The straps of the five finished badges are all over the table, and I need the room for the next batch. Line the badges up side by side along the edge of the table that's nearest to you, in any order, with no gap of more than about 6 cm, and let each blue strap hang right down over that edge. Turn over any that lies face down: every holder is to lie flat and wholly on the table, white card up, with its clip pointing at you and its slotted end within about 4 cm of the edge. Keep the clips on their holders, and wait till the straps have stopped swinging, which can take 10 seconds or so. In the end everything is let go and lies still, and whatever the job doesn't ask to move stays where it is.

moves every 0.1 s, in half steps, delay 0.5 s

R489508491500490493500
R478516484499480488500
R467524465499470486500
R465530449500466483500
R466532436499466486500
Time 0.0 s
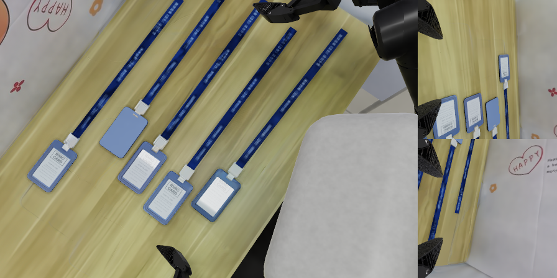C581 R522695356425559529536500593092e610686278 L464733225444561556570497572093e556656135

R469530434499470488500
R474530437499476488500
R476528436500478490500
R474526434500478493500
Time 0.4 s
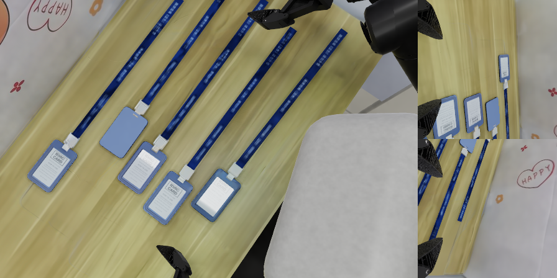C581 R518699352427565518521497598092e614684286 L464733225444561556570497572093e556656135

R476526431500476493500
R485518456501484494500
R488518457501486494500
R484522445501482494500
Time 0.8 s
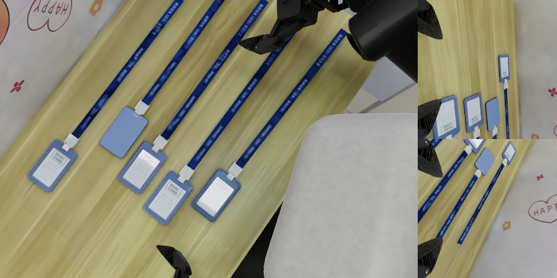C581 R512705339430572504502497600092e617681293 L464733225444561556570497572093e556656135

R481526430498478494500
R488516457499486496500
R491520457500486497500
R490526445502482496500e494504499
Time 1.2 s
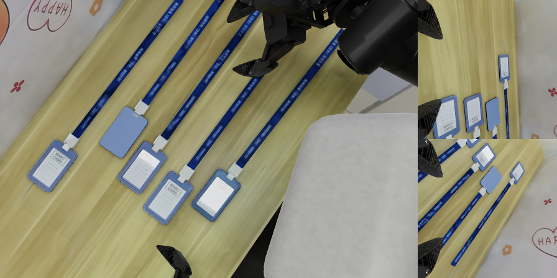C581 R508709328434575494488497599092e617680297 L464733225444561556570497572093e556656135

R490532428500480493500
R492520451499486496500
R491520454499486498500
R493528446500482497500
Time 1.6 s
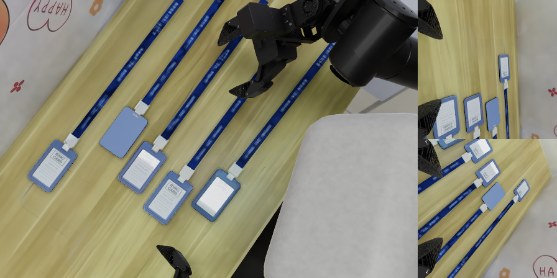C581 R506713318437577487478498597092e617679299 L464733225444561556570497572093e556656135

R494534430499480496500
R495520456500486497500
R497522455499486498500
R495528446500482500500
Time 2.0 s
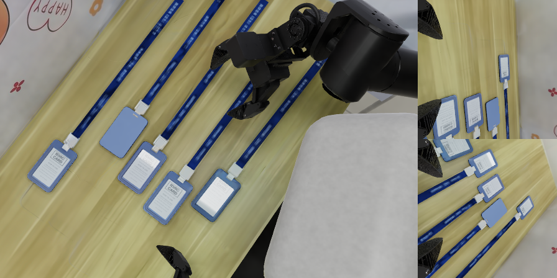C581 R503718306441578480466498594092e615680300 L464733225444561556570497572093e556656135

R498536432499478498500
R501524457500486497500
R502526459500488500500
R501532447500482500500
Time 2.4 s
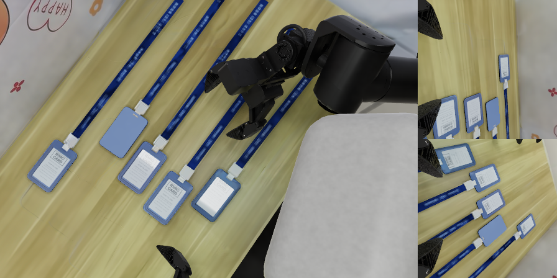C581 R502722296445579473455499589092e615680301 L464733225444561556570497572093e556656135

R506540431498478497500
R503524456500486500500
R504524458498488501500
R507532448498484501500
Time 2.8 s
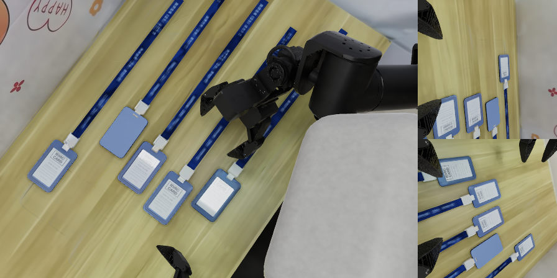C581 R501727285449579467445500583092e614680301 L464733225444561556570497572093e556656135

R509538441497482500500
R507528455498486501500
R505520466498490501500
R505516469498492501500
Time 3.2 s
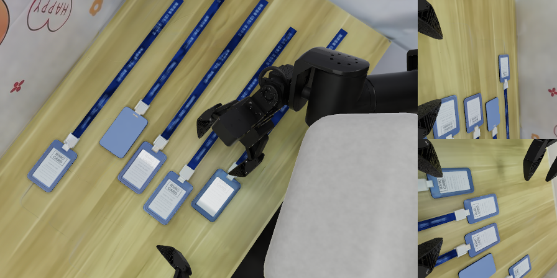C581 R502733275453579460435500576092e613680301 L464733225444561556570497572093e556656135

R504516472498492501500
R503512478498494501500
R503510483
R501508484500496500500
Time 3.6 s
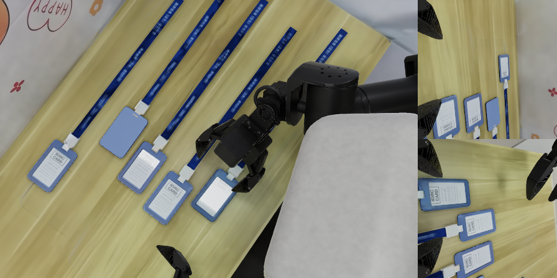C581 R503739265457578455428500569092e613681300 L464733225444561556570497572093e556656135

R502508486
R502506489498496501500
R502506489
R503508490
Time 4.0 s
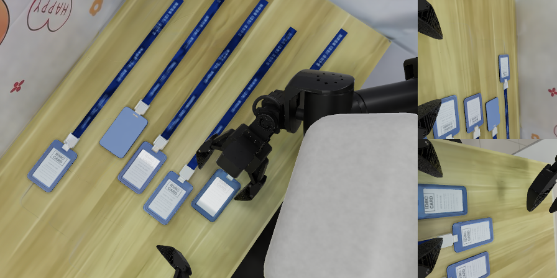C581 R504741261458577452425500566092e613681300 L464733225444561556570497572093e556656135

R502506489500498500500
R501502492
hold
hold
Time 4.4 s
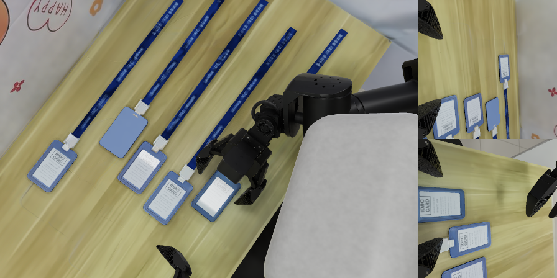C581 R504742258459577451423500564092e613681300 L464733225444561556570497572093e556656135

hold
R498530497500498500490
R498560494500496500490
R501564494500498497491
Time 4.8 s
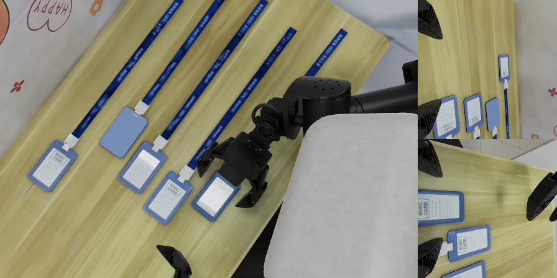C581 R504743257460577450422500563092e613681299 L464733225444561556570497572093e556656135

R500544497499500498495
R499528498
R501520502500500500493
R500510500500500500494
R499504498500500500488
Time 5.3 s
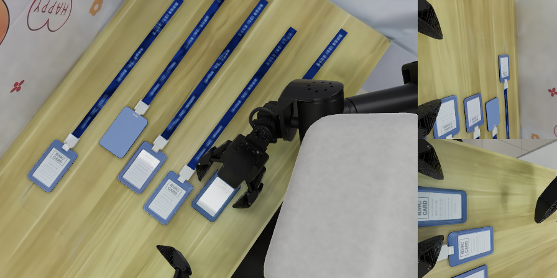C581 R504750256460577450421500562085e612682299 L464733225444561556570497572093e556656135

R499502498500502500491
R500504500500502500481
R501504502502500499484
R502506503500500497488
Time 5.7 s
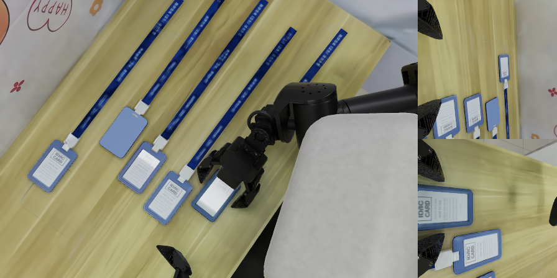C581 R504756256460577449421500561080e611682298 L464733225444561556570497572093e556656135

R504508505500502497489
R505508504502502499489
R505506504502502499489
R505490504
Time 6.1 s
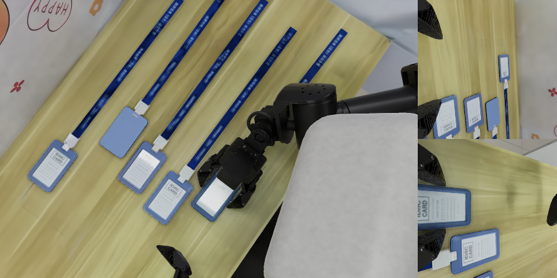C581 R504755255460576449421500561069e611682298 L464733225444561556570497572093e556656135

R505474504
R502446499
R499428498
R498450497
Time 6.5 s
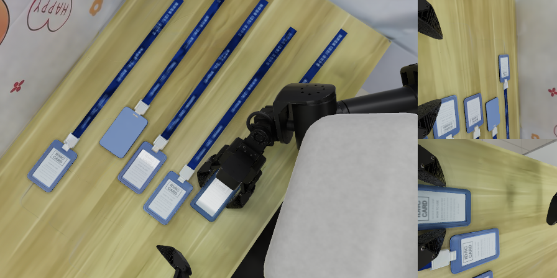C581 R503755255460576449421499562068e611682298 L464733225444561556570497572093e556656135

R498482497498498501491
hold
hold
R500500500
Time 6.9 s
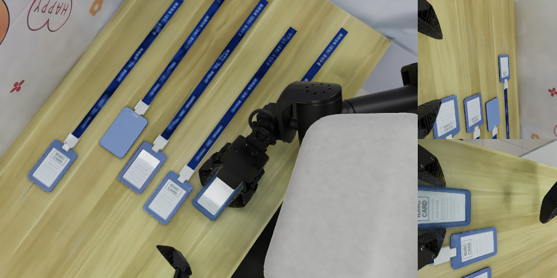C581 R504749256460577450422500562067e612682298 L464733225444561556570497572093e556656135

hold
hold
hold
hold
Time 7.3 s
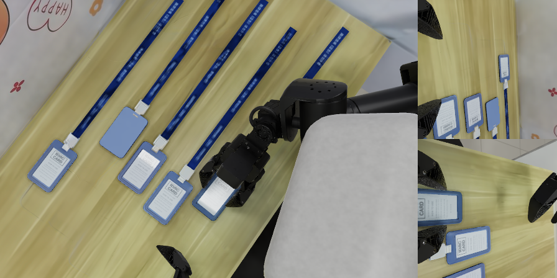C581 R504745256460577450422500562057e612682299 L464733225444561556570497572093e556656135

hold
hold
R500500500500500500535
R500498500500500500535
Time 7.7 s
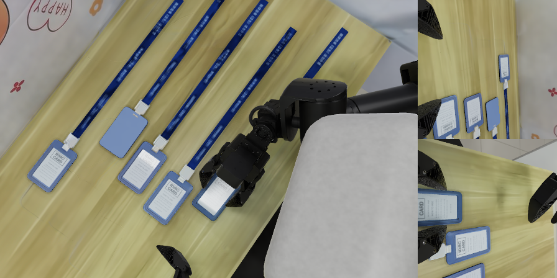C581 R504745256460577449421500562057e612682299 L464733225444561556570497572093e556656135

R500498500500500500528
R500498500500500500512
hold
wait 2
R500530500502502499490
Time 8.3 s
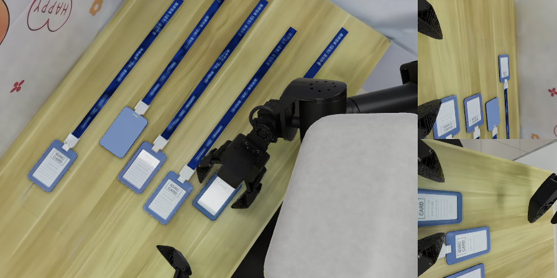C581 R504745256460577449421500562084e612682299 L464733225444561556570497572093e556656135

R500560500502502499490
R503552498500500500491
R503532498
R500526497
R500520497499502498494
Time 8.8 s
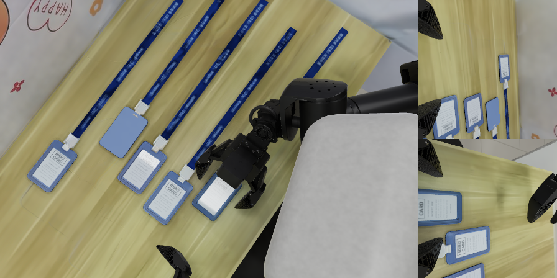C581 R504745256460577449421500562092e612682299 L464733225444561556570497572093e556656135

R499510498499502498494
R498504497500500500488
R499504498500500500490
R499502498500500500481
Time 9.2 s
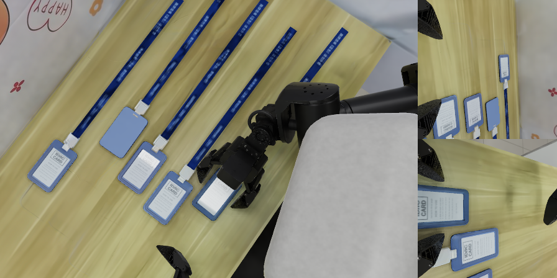C581 R504754256460577450421500562082e612682298 L464733225444561556570497572093e556656135

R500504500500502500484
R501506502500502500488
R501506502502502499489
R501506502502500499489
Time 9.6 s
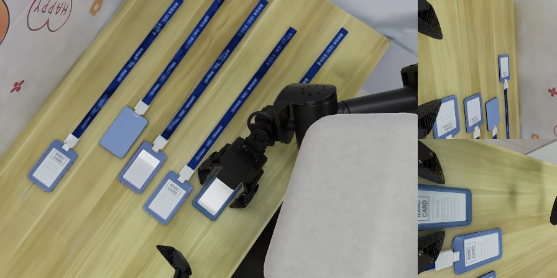C581 R504756256460577450422500562074e611682298 L464733225444561556570497572093e556656135

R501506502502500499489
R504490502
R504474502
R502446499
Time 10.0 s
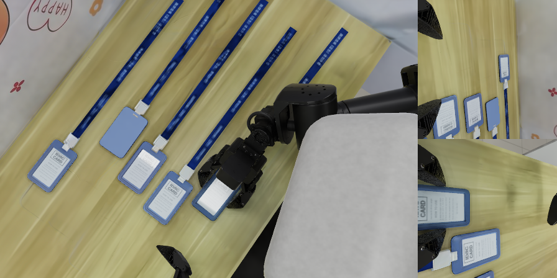C581 R504755256460576449422500562068e611682298 L464733225444561556570497572093e556656135

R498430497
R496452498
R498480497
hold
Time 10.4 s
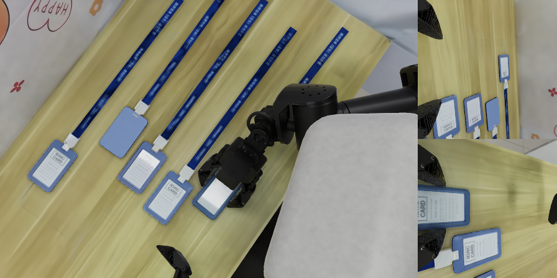C581 R504754256461577450422500562068e611682298 L464733225444561556570497572093e556656135

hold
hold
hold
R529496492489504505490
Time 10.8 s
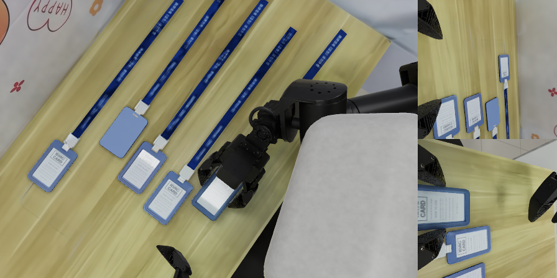C581 R504745256460577450422500562068e612682299 L464733225444561556570497572093e556656135

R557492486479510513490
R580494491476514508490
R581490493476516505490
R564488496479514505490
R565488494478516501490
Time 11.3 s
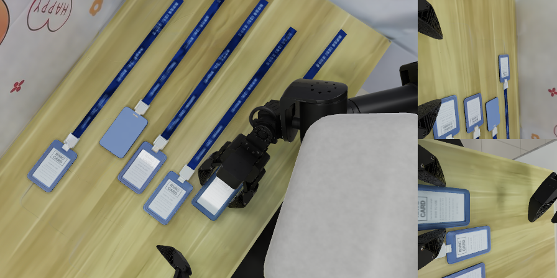C581 R504744255459576449422500562068e614681299 L464733225444561556570497572093e556656135

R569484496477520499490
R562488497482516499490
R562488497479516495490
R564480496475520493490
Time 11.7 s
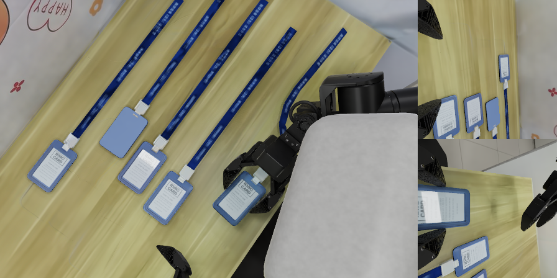C581 R517741253449563441427505568068e631670296 L464733225444561556570497572093e556656135

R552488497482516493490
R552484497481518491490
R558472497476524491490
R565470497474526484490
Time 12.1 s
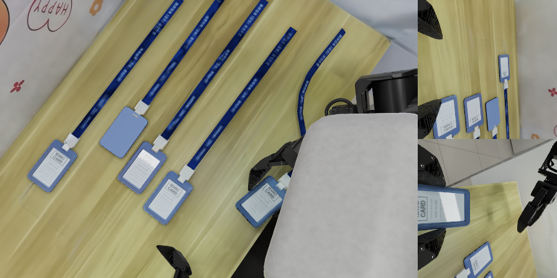C581 R529737251442553439435515575068e642660293 L464733225444561556570497572093e556656135

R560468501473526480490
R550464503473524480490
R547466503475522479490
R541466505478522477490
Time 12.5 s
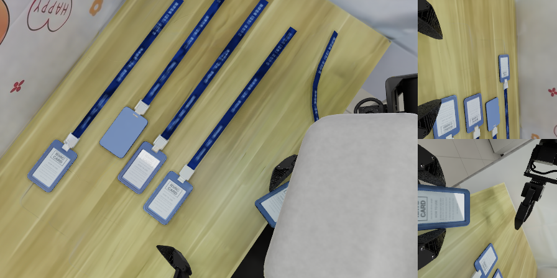C581 R537733251437547439444527578068e649651290 L464733225444561556570497572093e556656135

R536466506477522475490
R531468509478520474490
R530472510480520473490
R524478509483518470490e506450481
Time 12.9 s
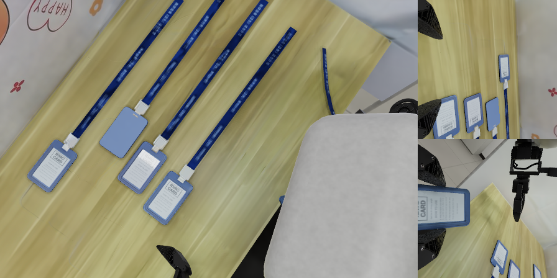C581 R550725251431543442465551579068e656635285 L464733225444561556570497572093e556656135

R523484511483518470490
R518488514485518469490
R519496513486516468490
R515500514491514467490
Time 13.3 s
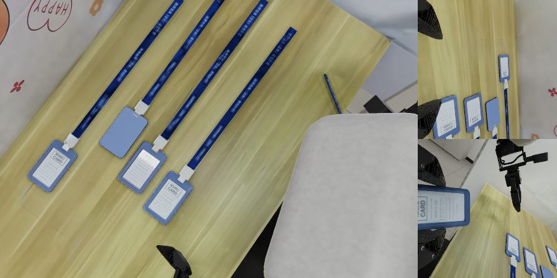C581 R557719252431547444487568572068e658623283 L464733225444561556570497572093e556656135

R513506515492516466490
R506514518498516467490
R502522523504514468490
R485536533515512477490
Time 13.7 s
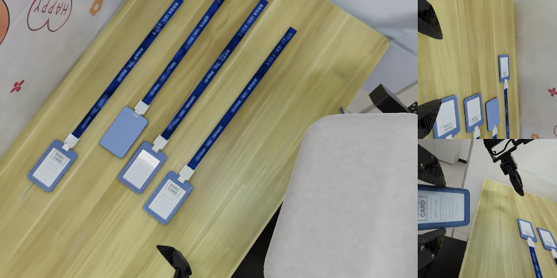C581 R562717253435554446510576564068e659616281 L464733225444561556570497572093e556656135

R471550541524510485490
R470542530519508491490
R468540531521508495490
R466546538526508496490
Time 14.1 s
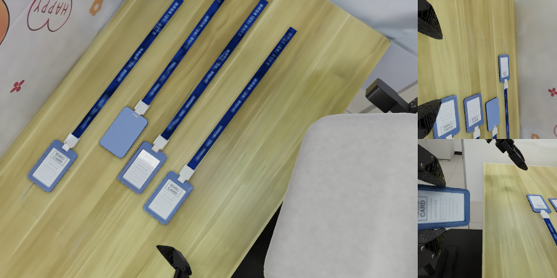C581 R566719255446568450539573557068e659617280 L464733225444561556570497572093e556656135

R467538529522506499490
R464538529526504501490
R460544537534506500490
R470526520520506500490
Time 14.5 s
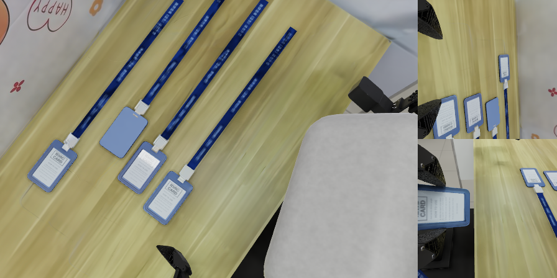C581 R562728263452580464550558564068e658626278 L464733225444561556570497572093e556656135

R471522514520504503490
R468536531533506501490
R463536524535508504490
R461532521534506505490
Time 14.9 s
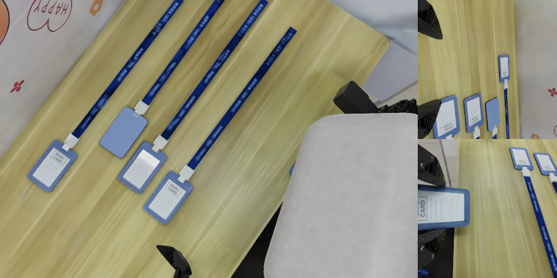C581 R557736269453586480553546571068e656634275 L464733225444561556570497572093e556656135

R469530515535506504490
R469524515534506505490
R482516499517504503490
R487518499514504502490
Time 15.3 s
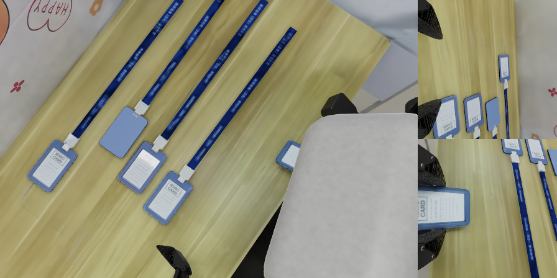C581 R550743277452588504556527578068e653642269 L464733225444561556570497572093e556656135

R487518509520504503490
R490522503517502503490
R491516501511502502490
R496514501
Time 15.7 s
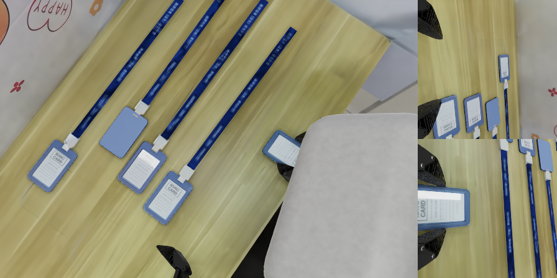C581 R544748282450583526558510581068e650648264 L464733225444561556570497572093e556656135

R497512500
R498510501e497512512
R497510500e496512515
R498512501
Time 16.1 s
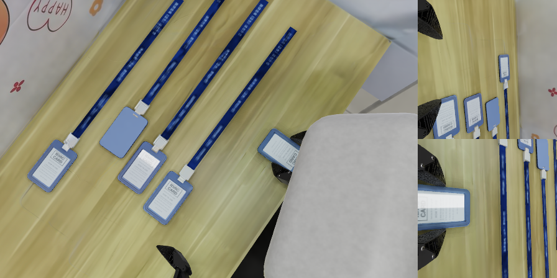C581 R542752283449578537560501580068e647652261 L464733225444561556570497572093e556656135

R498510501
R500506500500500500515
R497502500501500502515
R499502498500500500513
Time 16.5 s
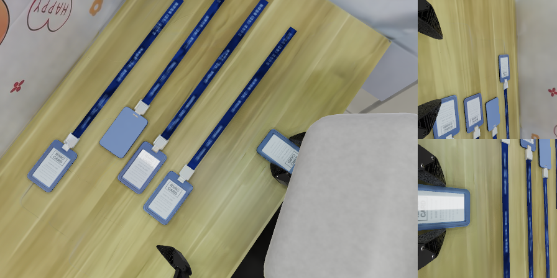C581 R541754283449577538560500580068e646654261 L464733225444561556570497572093e556656135

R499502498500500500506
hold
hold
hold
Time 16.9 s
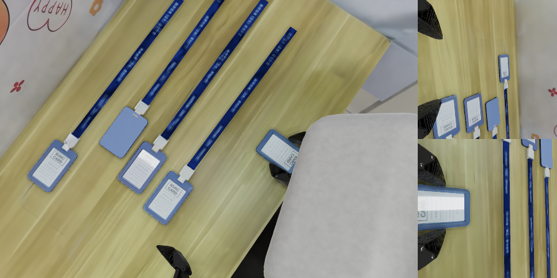C581 R541755284449577538560500580069e646655262 L464733225444561556570497572093e556656135

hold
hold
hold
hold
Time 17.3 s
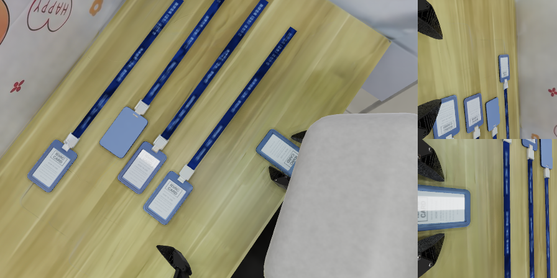C581 R541755283449577538560500580082e645655262 L464733225444561556570497572093e556656135

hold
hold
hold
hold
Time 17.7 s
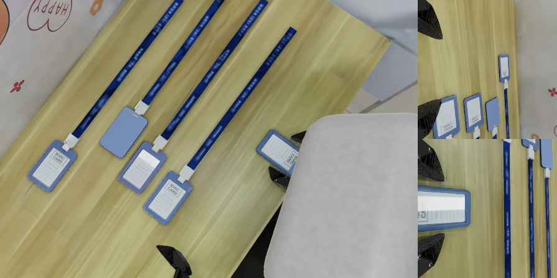C581 R541756283449577538560500580082e645655262 L464733225444561556570497572093e556656135

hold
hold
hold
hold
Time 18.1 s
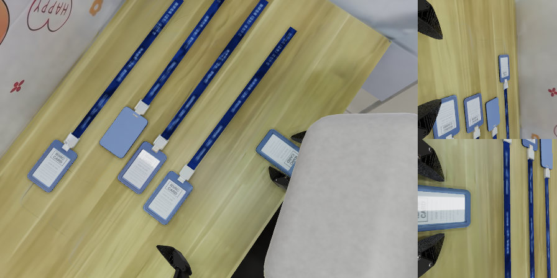C581 R541756283449577539560500580082e645655262 L464733225444561556570497572093e556656135

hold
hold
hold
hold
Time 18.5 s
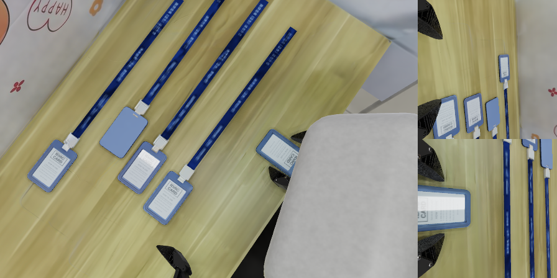C581 R541756283449577539560500580082e645655262 L464733225444561556570497572093e556656135

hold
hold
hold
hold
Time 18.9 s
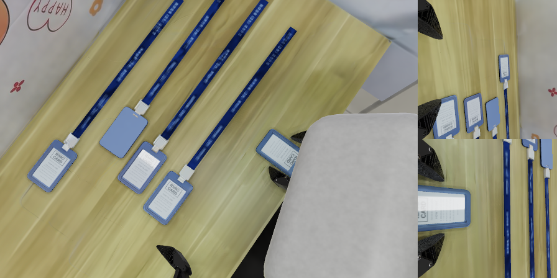C581 R541756283449577539560500580082e645655262 L464733225444561556570497572093e556656135

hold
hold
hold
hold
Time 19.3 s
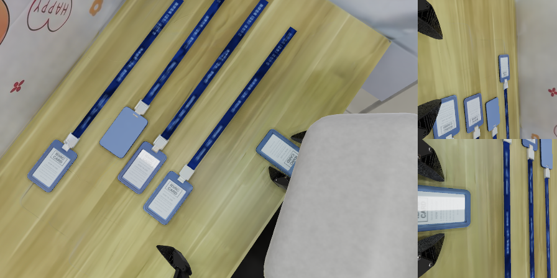C581 R541756283449577539560500580082e645655262 L464733225444561556570497572093e556656135

hold
hold
hold
hold
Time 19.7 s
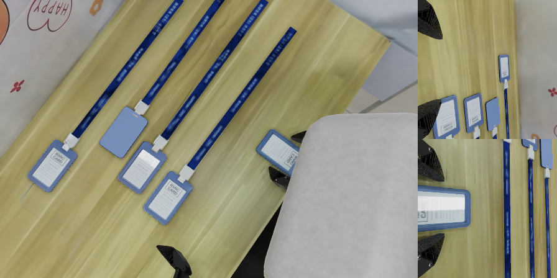C581 R541756283449577539560500580082e645655262 L464733225444561556570497572093e556656135

hold
hold
hold
hold
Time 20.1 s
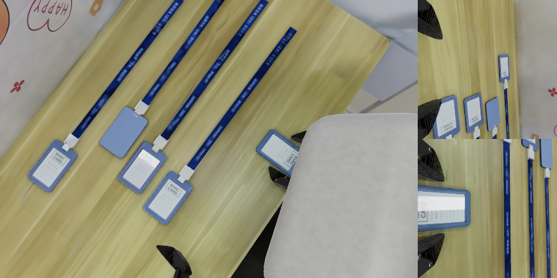C581 R541756283449577539560500580082e645655262 L464733225444561556570497572093e556656135

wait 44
R490472503500494503500
R478446504499488506500
R454450501501476512500
R436470494501466514500
R456488500503478510500
R452490495503480510510
R440496482501474509510
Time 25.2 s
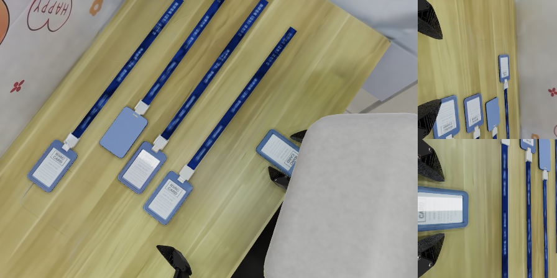C581 R540752284447576537558501581082e646655264 L464733225444561556570497572093e556656135

R442494488503476508508
R439494485503476508500
R435500478503472508500
R437500482504474509500e468536521
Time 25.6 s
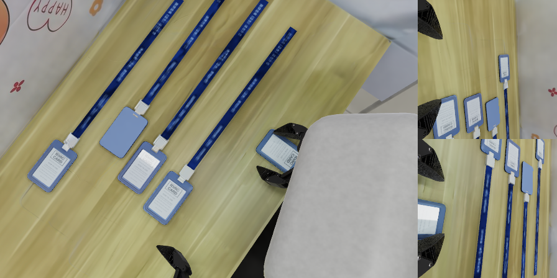C581 R530747283435571528543504590083e646656272 L464733225444561556570497572093e556656135

R439500480503472508500e465536520
R434500474502470506500
R438496483503476508500
R441498481504474505500
